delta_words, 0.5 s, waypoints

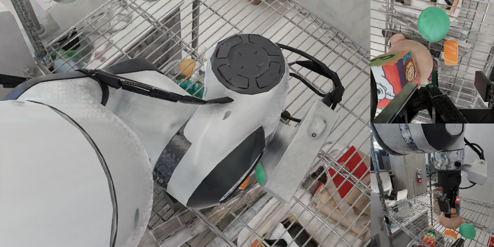R 87 691 301, 8 98 16, -54 17 -82, 53. Camera 837, 0 89 46, 100 0 0

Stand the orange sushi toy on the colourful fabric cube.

R right 3 down 98 away 7 tipaway 1 ccw 4 tipright 2 close 1
